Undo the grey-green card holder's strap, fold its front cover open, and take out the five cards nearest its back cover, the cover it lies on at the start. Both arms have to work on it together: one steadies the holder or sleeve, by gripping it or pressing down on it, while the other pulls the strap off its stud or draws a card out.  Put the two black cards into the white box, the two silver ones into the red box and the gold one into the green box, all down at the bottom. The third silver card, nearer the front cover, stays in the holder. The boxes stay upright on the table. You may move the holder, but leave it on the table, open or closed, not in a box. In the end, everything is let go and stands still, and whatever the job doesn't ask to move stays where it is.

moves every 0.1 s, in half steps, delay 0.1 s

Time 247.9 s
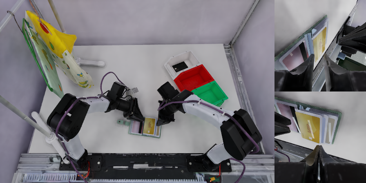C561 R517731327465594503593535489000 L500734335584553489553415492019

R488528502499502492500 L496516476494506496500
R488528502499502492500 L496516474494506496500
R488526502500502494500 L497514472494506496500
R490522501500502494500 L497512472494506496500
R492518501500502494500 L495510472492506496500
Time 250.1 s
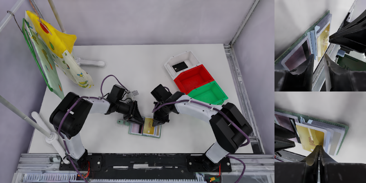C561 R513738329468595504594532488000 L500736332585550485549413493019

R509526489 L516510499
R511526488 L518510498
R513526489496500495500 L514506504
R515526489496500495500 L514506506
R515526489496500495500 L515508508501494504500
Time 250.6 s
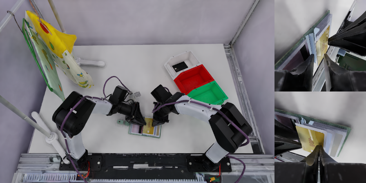C561 R512739329466594505593534488000 L502738330586549483548413491019

R515526489496500495500 L513510506501494504500
R517526488496500493500 L509508508501494504500
R517526488496500493500 L504504511501494504500
R519526488495500491500 L502504512501494504500
R519526488495500491500 L501504510501494504500
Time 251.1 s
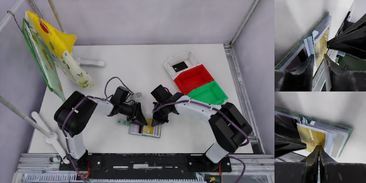C561 R512739329465594505593535488000 L504738330586548483548413491019

R520526489495500491500 L501504510501494504500
R519526488495500491500 L501504510501496504500
R519526488495500491500 L500504506
R520526489495500491500 L501502504
R519526488495500491500
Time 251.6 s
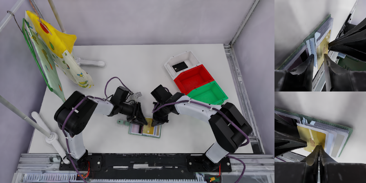C561 R512739329465594505593535488000 L504739331585550485549413492019

R520526489495500491500
R520526489495500491500 L501496502
R519526488495500491500
R519526488495500491500
R520526489495500491500
R519526488495500491500
R519526488495500491500 L503496501
R519526488495500491500 L503496501
R523524486495500491500 L503496501
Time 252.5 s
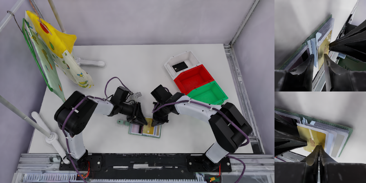C561 R512739329465594505593535488000 L504739331585551485550414492019

R525522486497500490500
R529520484495500491500
R532518483495500491500
R532520481495502491500
R532520481495502491500
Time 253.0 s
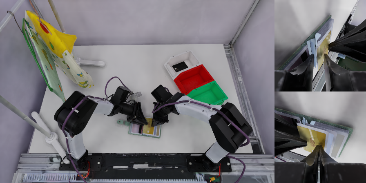C561 R512739329465593505593536488000 L504739331585551485550414492019

R532520481494500489500
R532520481494500489500
R532520481494500487500
R532520483494500487500
R532520483494500487500
R532520481494500487500
R532520483494500487500
R532520483494500487500
R532520481494500487500
R532520483494500487500
R532520483494500487500
R532520481494500487500
R532520481494500487500
R500500500500500500500
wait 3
R504492499498500492500
R507482496494500487500
R507482496494500487500
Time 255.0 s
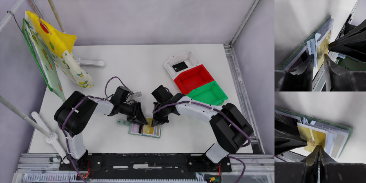C561 R512739329465593505593536488000 L504739331585550485550414492019

R507484496495500491500
R514492491496500495500
R519498488494500496500
R519498488
R517498488
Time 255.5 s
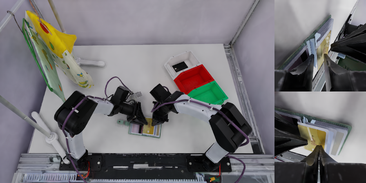C561 R512737329468595505594532488000 L504739331585550485550414492019

R517498488
R515498489
R515496489
R514496491
R514496491
R512494492
R509494495
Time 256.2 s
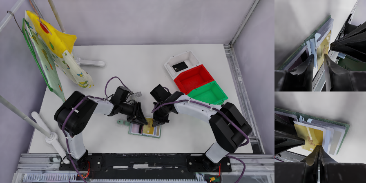C561 R513738328470595503594531488000 L504739331585550485550414492019

R504492499
R500492500
R498496501
hold
hold
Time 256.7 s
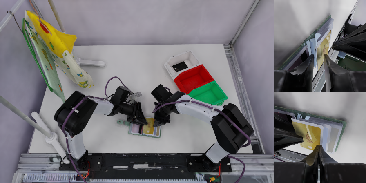C561 R514737328470595503594530488000 L504739331585550485550414492019

hold
R498504501
R496508499
R496512499
R492514502
R491510505
R492508507
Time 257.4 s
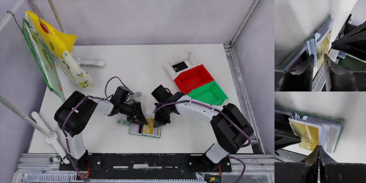C561 R515738327470595503595530488000 L504739331585550485550414492019

R495512504
R499516503
R500518500
R502520499
R500516500
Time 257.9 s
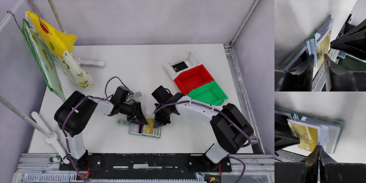C561 R515739327470595503594530488000 L504739331585550485550414492019

R498516501
R500516500
R501514502
R501516502
R501516502
R501514502
R501514502
R499514503
R499514503
R501514502
R501514502
R501514502
R501514502 L500500500500500500495
R501514502 L498500501500500500495
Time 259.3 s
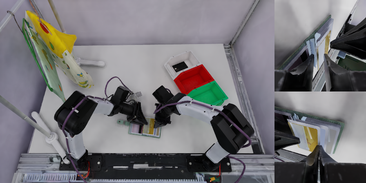C561 R515739327468595502594532487000 L504739331585550485550414492018

R501514502 L498500501500500500495
R499514503 L498500501500500500495
R500514500 L498500501500500500495
R501514502 L498498501500500500495
R501514502 L496498501500500500495
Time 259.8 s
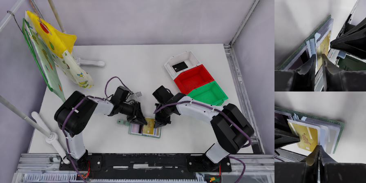C561 R515739327468595502594532487000 L504739331585550485550414492011

R501514502 L498498501500500500495
R501514502 L497498499500500500495
R501514502 L497498499500500500509
R501514502 L496498499
R501514502 L491498499
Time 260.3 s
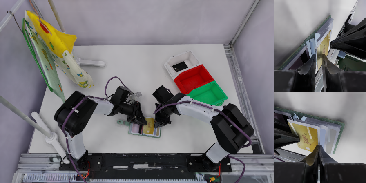C561 R515739327468595502594532487000 L504739331585550485550414492011

R501514502 L489498499
R501514502 L487498500
R501514502 L485498500
R501514502 L481498500
R501514502 L482498502
R503514501 L480498502
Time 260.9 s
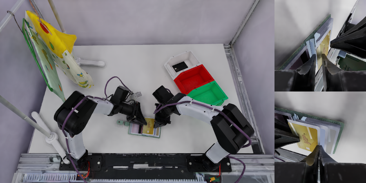C561 R515739327467594503594533488000 L504739331585550484550414491011

R503514501 L480496502
R503514501 L482498502
R503514501 L485500499
R503514501 L489502497
R503514501 L491502497
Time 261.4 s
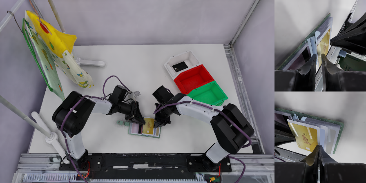C561 R515739327467594503594533488000 L502738332585550485549413491010

R503514501 L491502497
R503514501 L491502497
R503514501 L491504497
R503514501 L492504496
R503514501 L494506494
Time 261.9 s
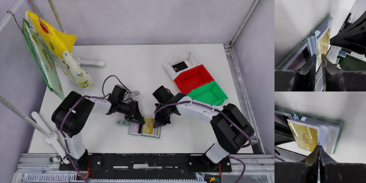C561 R515739327467594503594533488000 L501738332585550485549413491010

R503514501 L496506493
R503514501 L498506492
R503514501 L499504496
R503514501
R503514501
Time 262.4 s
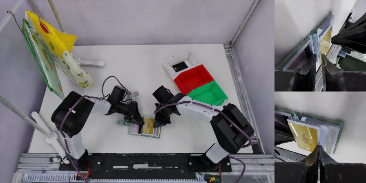C561 R515739327467594503594533488000 L500739331585550485550414492010

R503514501
R503514501
R503514501 L501500502500500500514
R503514501
R503514501
R503514501 L501500502500500500492
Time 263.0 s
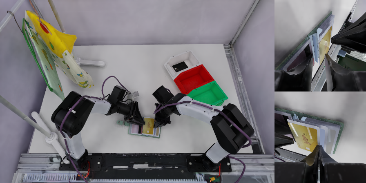C561 R515739327467594503594533488000 L500738331585550485549413492023

R503514501 L501500502501500502491
R503514501 L501500502501500502493
R503514501
R503514501
R503514501
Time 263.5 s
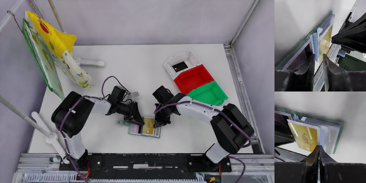C561 R515739327467594503594533488000 L500739331585550484550414493015

R503514501 L501500504
R503514501 L503500503
R503514501 L506500504
R503514501 L509500503
R503514501 L509500503
R503514501 L508500506
R503514501 L507500508
R503514501 L506500506
R503514501 L506500506
R503514501 L508500506
R503514501 L506500506
R503512501 L506500506
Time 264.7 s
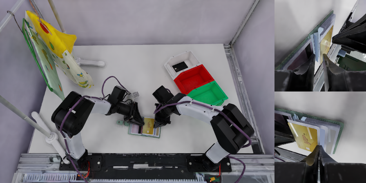C561 R515739327467594503594533488000 L500739331585551484550414493015

R503514501 L504498507
R503514501 L504500505
R503514501
R503514501
R503514501
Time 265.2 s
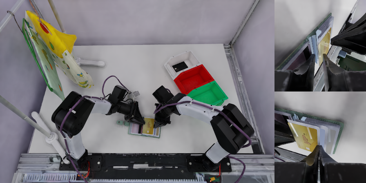C561 R515739327467594503594533488000 L501738332585551485550414492015

R503514501
R503512501 L499504498
R503514501 L499504498
R503514501 L499504498
R503514501
R503514501
R503514501
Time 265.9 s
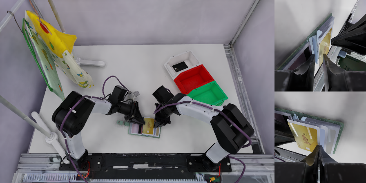C561 R515739327467594503594533488000 L501739332585551485550414492015

R503514501
R503514501 L499500498500500500495
R503514501 L499500498500500500495
R503512501 L499500498499500498495
R503514501 L497500499500500500495
R503514501 L497500499500500500495
R503514501 L497500499498500501495
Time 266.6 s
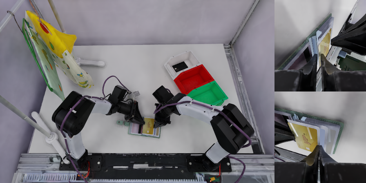C561 R515739327467594503594533488000 L501739332585551486550414492005

R503514501
R503514501
R503512501
R503512501 L499500496499500498508
R503512501
R503514501
R503514501
R503514501
R503512501
R503512501 L497500497
R503514501 L495500497
R503514501 L493498498
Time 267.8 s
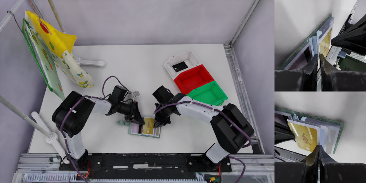C561 R515739327467594503594533488000 L501739332585550486550414492004

R503514501 L492498496
R503514501 L491498497
R503514501 L489498497
R503514501 L487496498
R503514501 L484496497
R503514501 L484496497
R503512501 L484496497
R503514501 L486496496
R503514501 L487496498
R504514501 L489498497
R504514501 L491498497
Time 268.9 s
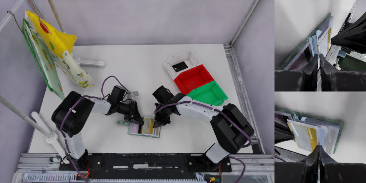C561 R514739327467594503593533488000 L500738332586549485548413492003

R504514501 L495500497
R504512501
R504512501 L504500501501500502508
R504512501 L505500503
R504512501 L500500500
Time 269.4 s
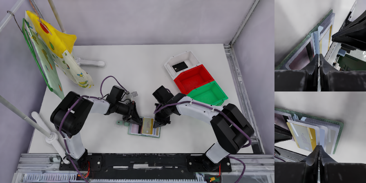C561 R514739327467594503593534488000 L499738331585550484549413493001

R504514501 L500500500500500500508
R504512501
R504512501
R504512501
R504512501 L500500500500500500514
R504512501 L500500500500500500512
R504512501 L500500500500500500509
R504512501
R504512501
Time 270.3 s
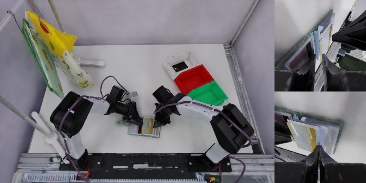C561 R514739327467594503593533488000 L499738331585550484549413493012

R504512501
R504512501
R504512501
R504512501 L504502501
R504512501 L508504499
R504512501 L512504498
R504512501 L516506499
R504512501 L515506501
R504512501 L511506503
R504512501 L508508506
R504512501 L506508506
R504512501 L506508506
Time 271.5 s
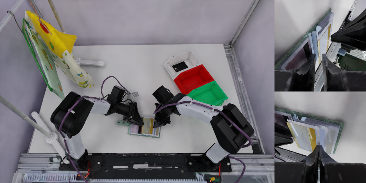C561 R514739327467594503593533488000 L500738331585549484549413492012

R504512501 L506508506
R504512501 L506508504
R504512501 L505510503
R504512501 L503508501
R504512501 L500506500
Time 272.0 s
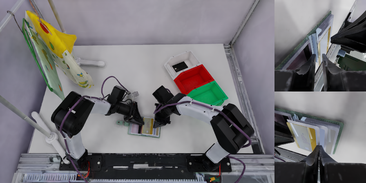C561 R514739327467594503593533488000 L500739331586549485549413492012

R504512501 L501502502
R504512501
R504512501
R504512501
R504512501
R504512501
R504512501 L500498500500500500495
R504512501 L500498500500500500495
R504512501 L500498500500500500495
R504512501 L498500501501500502495
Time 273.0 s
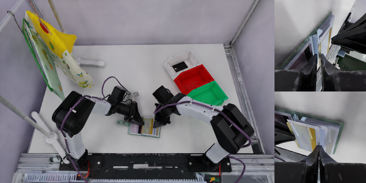C561 R514739327467594503593534488000 L501739331586549485549413493006

R504512501 L498502501501500502495
R504512501
R504512501
R504512501
R504512501 L498502501501500502508
R504512501
R504512501
R504512501
R504512501
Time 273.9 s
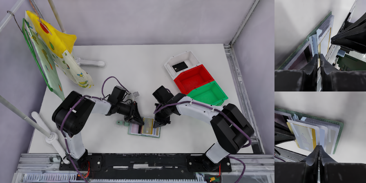C561 R514739327467594503593534488000 L501739331586549484549413493004

R504512501
R504512501 L494500500
R504512501 L490498501
R504512501 L485496500
R504512501 L483494499
